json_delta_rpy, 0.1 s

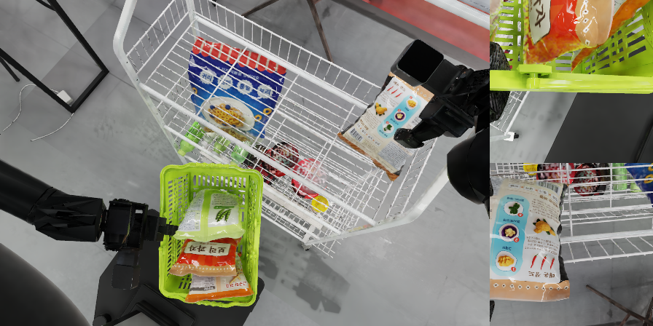R 602 -300 175, 38 17 -91, 92 -9 37, 97. L 143 39 -133, 14 -18 -97, -37 90 -22, 7. Camera 191 -163 749, 24 15 -96, 52 -85 0

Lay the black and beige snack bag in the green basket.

{"right": {"position": {"x": 2.3, "y": -0.9, "z": 0.2}, "rotation": {"roll": 0.0, "pitch": 0.2, "yaw": 0.0}}, "left": {"grip": 0.00}}
